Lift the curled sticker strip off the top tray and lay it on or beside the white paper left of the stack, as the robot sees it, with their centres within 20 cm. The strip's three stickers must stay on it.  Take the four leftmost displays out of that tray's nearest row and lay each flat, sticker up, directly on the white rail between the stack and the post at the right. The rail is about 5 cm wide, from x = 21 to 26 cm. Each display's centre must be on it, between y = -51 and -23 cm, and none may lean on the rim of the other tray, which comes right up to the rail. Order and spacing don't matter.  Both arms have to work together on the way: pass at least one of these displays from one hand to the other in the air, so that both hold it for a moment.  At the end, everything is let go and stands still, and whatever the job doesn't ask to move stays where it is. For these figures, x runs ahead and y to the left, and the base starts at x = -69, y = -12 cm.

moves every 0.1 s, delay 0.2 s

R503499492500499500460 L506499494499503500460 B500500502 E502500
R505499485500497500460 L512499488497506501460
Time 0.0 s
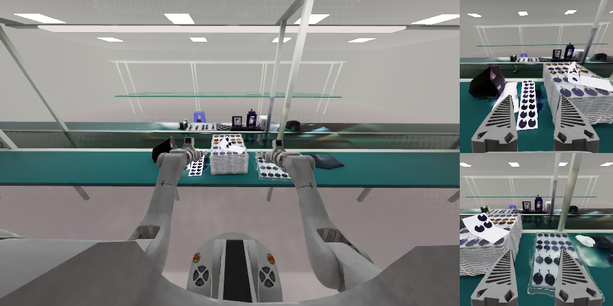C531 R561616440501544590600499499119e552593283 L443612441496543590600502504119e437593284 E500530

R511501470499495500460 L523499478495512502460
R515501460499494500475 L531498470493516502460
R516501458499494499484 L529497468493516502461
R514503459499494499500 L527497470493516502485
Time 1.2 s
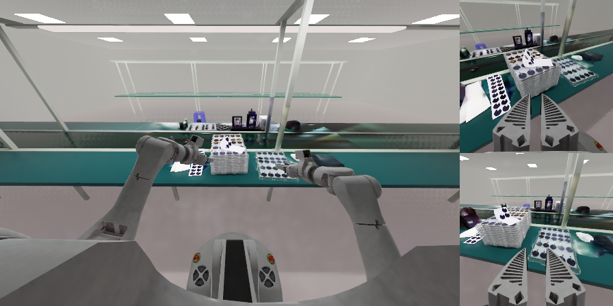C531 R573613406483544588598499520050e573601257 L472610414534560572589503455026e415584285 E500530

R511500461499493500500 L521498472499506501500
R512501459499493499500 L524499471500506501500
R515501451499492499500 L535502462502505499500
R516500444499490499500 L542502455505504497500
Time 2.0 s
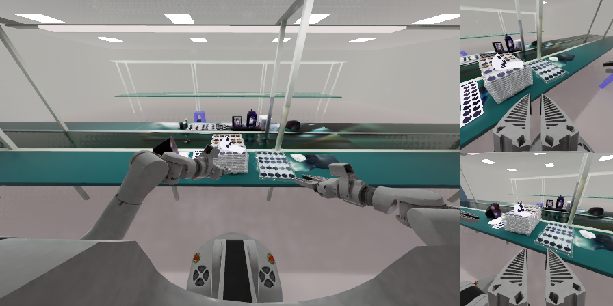C531 R585610371465545582592498540050e588596230 L499608387547553570582503443026e410588270 E500530

R507502474499496500500 L536505460508496493500e502506456
R504502482499497500500 L527504469507496495500
R502502491 L518503478504497496500
R501501496 L512502485503498497500
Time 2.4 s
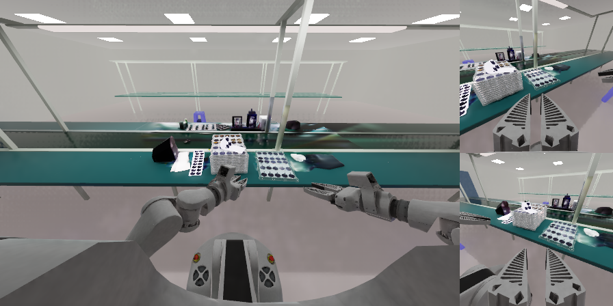C531 R588610358459546579588499547050e591592220 L517609371547538579586501448026e415594251 E500530

L505501493
L501502497
L498501500
hold
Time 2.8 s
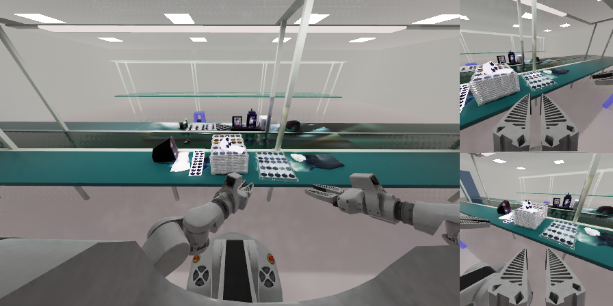C531 R589611357459547578588499547050e591592219 L521609365547534581587500450026e416595245 E500530

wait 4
B505501502
B510502504
B514503505
B519504505
B521505506
B522505506
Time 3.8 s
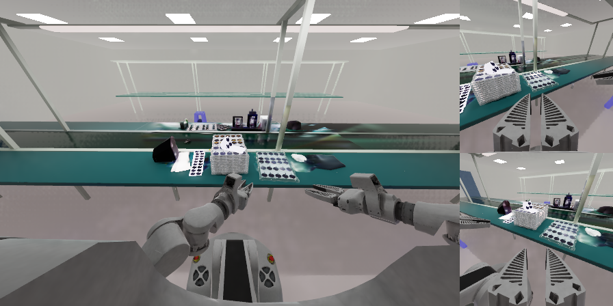C531 R588610357458547578588499548050e591592219 L521610366547534582587500450026e415595245 E500530

B522506506
B522506506
B522506506
B522506506
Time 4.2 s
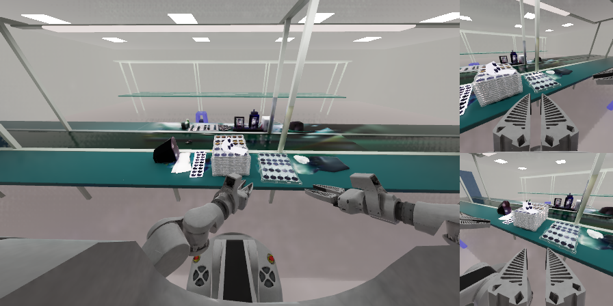C531 R590608357459547578588499547050e593590220 L522607367547534582587500450026e417593246 E500530

B522506506
B522506506
B522506506
B522506506
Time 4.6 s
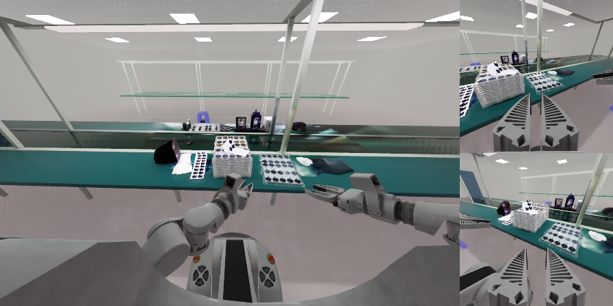C531 R589610358459547578588499547050e591591220 L522609367547534581586500450026e415594247 E500530

B522506506
B523506506
B523506506
B523506506
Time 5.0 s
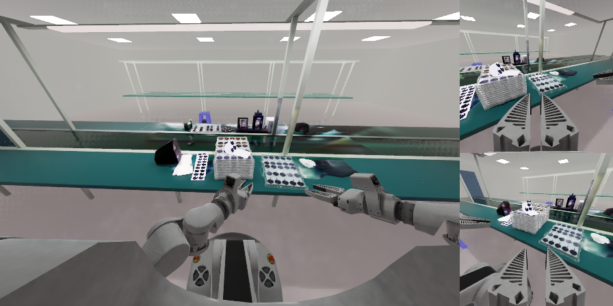C531 R589610356459547578588499547050e591591218 L521609365547534582587500450026e415594245 E500530

B523506506
B522506506
B522505506
B522505506
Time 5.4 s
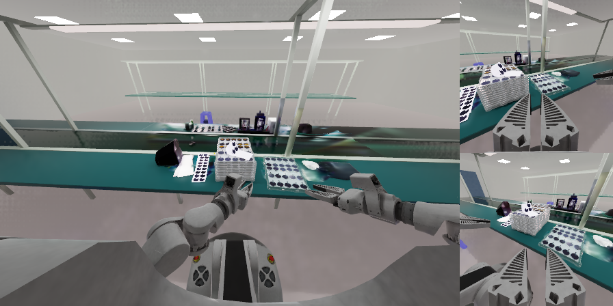C531 R588612356459547578588499547050e590594218 L521612366547534581586500450026e414597246 E500530

B522505506
B522506506
B522506506
B522506506
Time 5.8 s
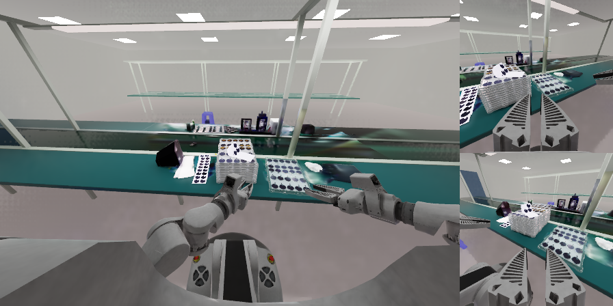C530 R589605359458547578588499548050e592586221 L521604368546534582587500451026e416589246 E500530

B523506506
B523506506
B523506506
B523506506
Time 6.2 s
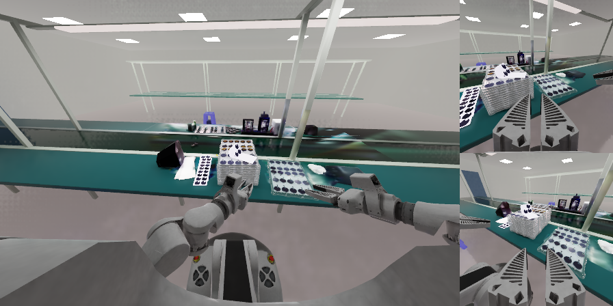C531 R589612356458547578588499548050e592593218 L521611364546534582587500451026e416596243 E500530

B522506506
B522506506
B522506506
B522506506
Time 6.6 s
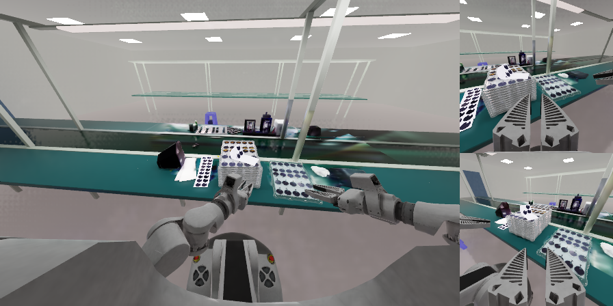C531 R593610351459547578589499546050e594591213 L525609360548534581586500449026e418594241 E500530

B523506506
B523505506
B523505506
B523505506
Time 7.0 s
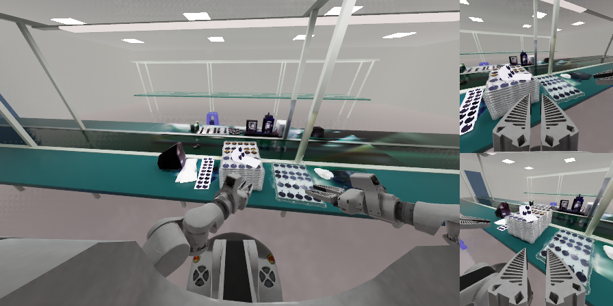C530 R587610357458547578588499547050e590591219 L519609366547534582587500450026e414594245 E500530

B522506506
B522506506
B522506507
B522506506
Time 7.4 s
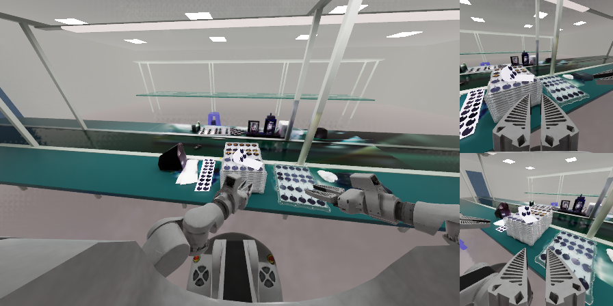C530 R587610352460547579589499546050e587591214 L519609362548534581586500449026e412594243 E500530

B523506506
B523506506
B523506506
B523505506
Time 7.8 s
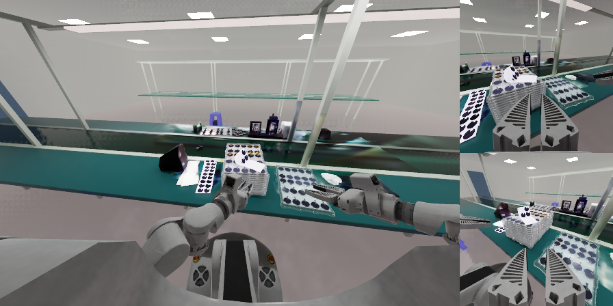C531 R591610357459547578588499547050e593591219 L523609366547534581586500450026e417595247 E500530

B523505506
B522505506
B522506506
B522506506
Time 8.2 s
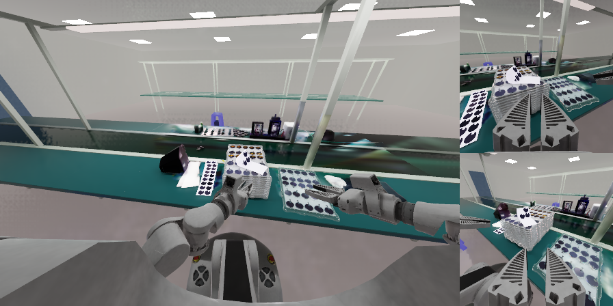C531 R594611356458547578588499547050e597592218 L526610365547534582587500450026e421596244 E500530

B522506506
B523506506
B523506506
B523505506
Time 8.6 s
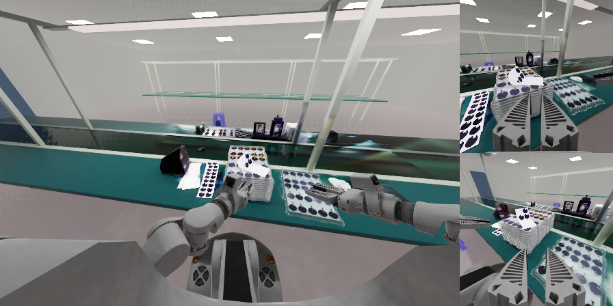C531 R587610357460547579589499546050e588591219 L520609367548534581586500449026e412594248 E500530

B523505506
B522505506
B522506506
B522506506
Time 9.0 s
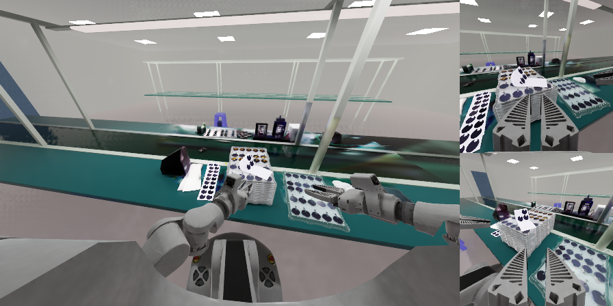C531 R591610354459547578588499547050e593591216 L523609364547534581586500450026e417594244 E500530

B523506506
B523506506
B523505507
B523505506
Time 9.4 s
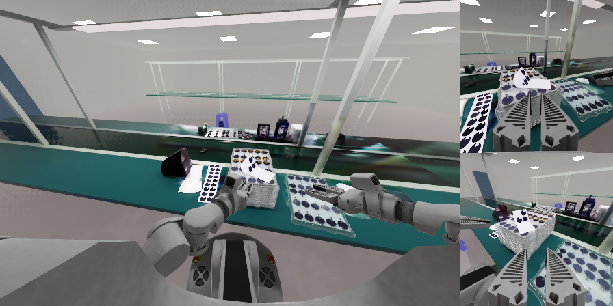C531 R592610354458547578588499547050e595591216 L524609363547534582587500450026e419594242 E500530

B523505506
B522506506
B522506506
B522506506
